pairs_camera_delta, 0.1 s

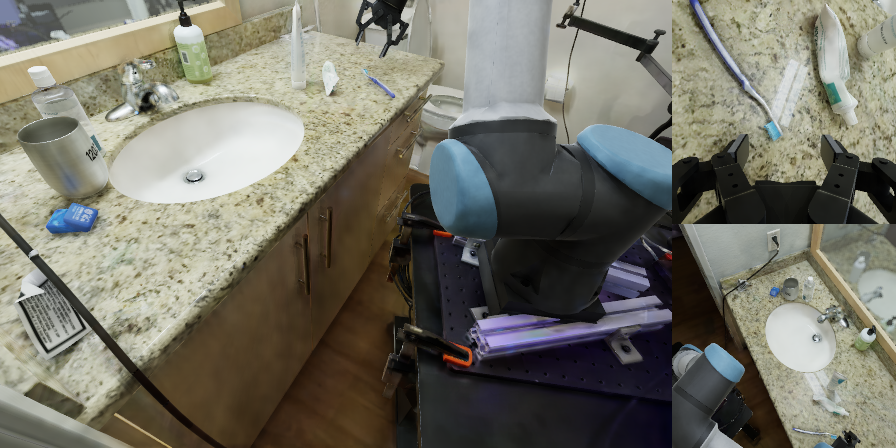R 96 -491 903, -42 78 45, -91 -39 -17, 64. Camera 372, 4 -69 -72

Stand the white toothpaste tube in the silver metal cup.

position x=-90 y=+6 z=-18 rotation rx=-2.2 ry=+2.7 rz=-20.9
